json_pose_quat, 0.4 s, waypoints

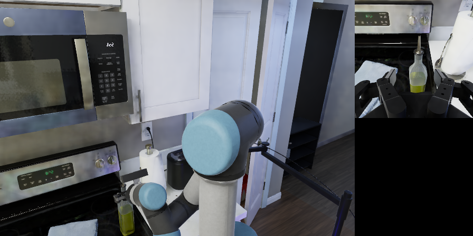R 179 407 285, 67 53 -52, 62 -78 0, 65. Camera -578 116 889, 93 12 -34, 12 -99 0
{"arm": {"position": [0.179, 0.407, 0.285], "rotation": [0.162, -0.823, -0.286, -0.463], "gripper": 0.065}}

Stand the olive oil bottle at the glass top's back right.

{"arm": {"position": [0.202, 0.414, 0.263], "rotation": [0.163, -0.820, -0.282, -0.470]}}
